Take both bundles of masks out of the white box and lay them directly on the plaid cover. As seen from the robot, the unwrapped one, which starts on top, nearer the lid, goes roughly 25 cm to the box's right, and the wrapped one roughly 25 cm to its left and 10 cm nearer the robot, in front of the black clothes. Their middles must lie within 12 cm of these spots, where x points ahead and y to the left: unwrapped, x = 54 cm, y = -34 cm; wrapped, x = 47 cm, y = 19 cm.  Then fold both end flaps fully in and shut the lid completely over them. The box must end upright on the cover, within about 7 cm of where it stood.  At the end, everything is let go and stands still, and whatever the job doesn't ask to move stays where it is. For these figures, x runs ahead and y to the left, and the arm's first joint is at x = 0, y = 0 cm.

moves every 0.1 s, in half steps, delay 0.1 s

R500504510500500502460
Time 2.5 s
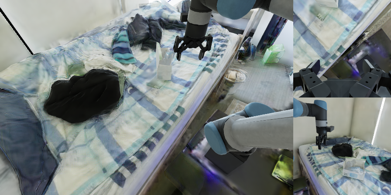C550 R545599386498600499600502505085

R500508522499502504460
R497518555500504512460
R496528583500506518490
R497542622499508528460
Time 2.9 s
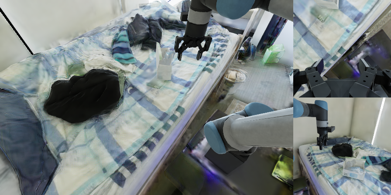C550 R545599389496600499600504504064

R495552652499510535471
R496562675498512540482
R496566687498512542482
R497568693497514544493
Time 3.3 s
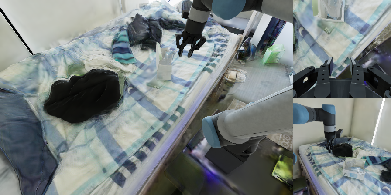C550 R544605409481598499598519500028

R498568697499514545500
R498564689499514545500
R497562681500512543500
R498552657499510536500
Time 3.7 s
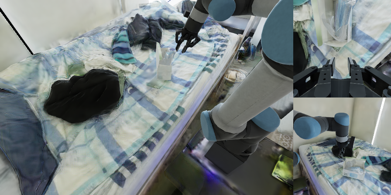C550 R543613432463593500593537494027

R498546636500508531500
R500536602500506522500
R499526575499506516500
R501518549500504512500
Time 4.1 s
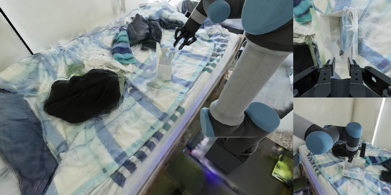C550 R543618447452588502587548491027

R500512529498502508500
R501508515
R500504508
R499504504
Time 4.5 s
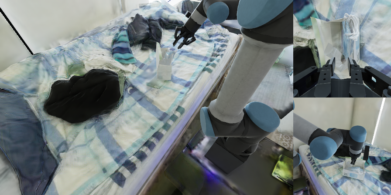C550 R543619450450586502586550490027

hold
hold
hold
hold
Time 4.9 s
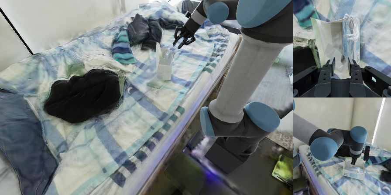C550 R543619451449586502586551490027

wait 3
R498508500504508491500
R494518501509514483500
R485542503519530467500
R476560506528544450500
R476564508531550447500
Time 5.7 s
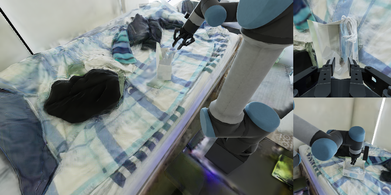C550 R542623451458590509589543485027

R476562510531550447500
R477552512524538462500
R478544516517526475500
R480538520509516485500
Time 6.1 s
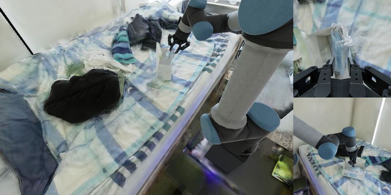C550 R539630453480595525592527472027

R481536523505508493500
R483532523
R485528524
R484516519
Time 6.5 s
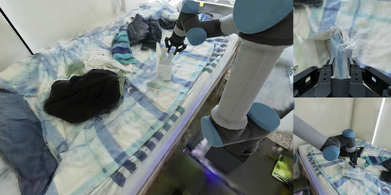C550 R537634455484595528592525470027

R483506513
R482500511
R478496510
R479500512
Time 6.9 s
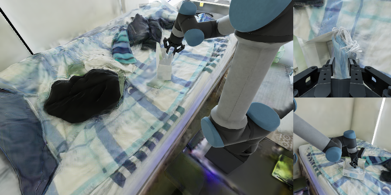C550 R535635457484595528592525470027

R479504514
R482512519502498502500
R486516522503494507500
R489518522506492511500
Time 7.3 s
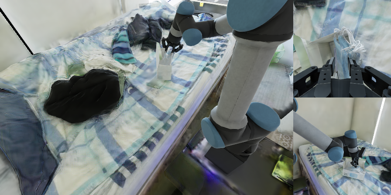C550 R533636459483594528592525470027

R492518521508490514500
R495514515506492511500
R498512508505494507500
R499510504
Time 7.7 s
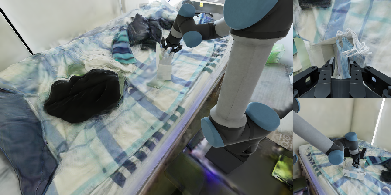C550 R532637461478593530592530474027

R500508500
R500506498
R500504498
R500504498
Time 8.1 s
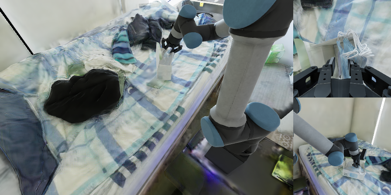C550 R532638462476592531592532475027

hold
hold
hold
hold
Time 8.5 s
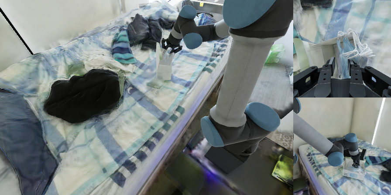C550 R532638462476592530592532476027

hold
R502500498502498502473
R507500497501496504473
R509502498503494507473
R511502496504492509490
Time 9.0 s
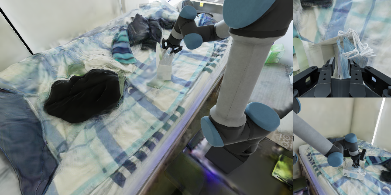C550 R533639461475592530592532476013

R513500498506492509487
R513498496506492509492
R509496498507494507493
R506494499505496505493
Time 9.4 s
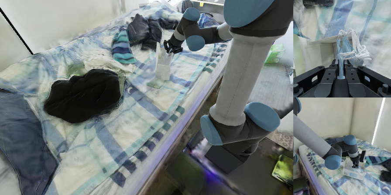C550 R534640461471590531591536480007

R504494499
R502494500
R502492500
R500494500
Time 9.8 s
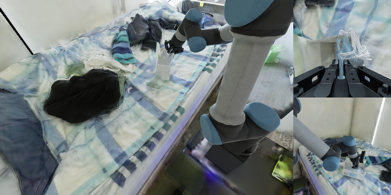C550 R534640461469590532591538481007

R500494500
R500496500
hold
hold
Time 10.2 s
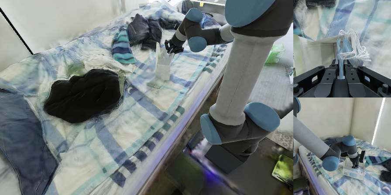C550 R534639461469589532591538482007

hold
R500490498
R503478496
R507454493
R512434492
R518412491
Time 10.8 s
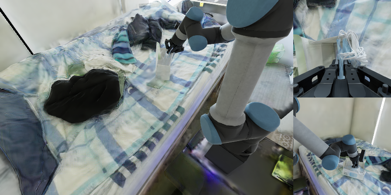C550 R535637460469590532591538481007

R524398492
R533378496
R543362498
R545364501
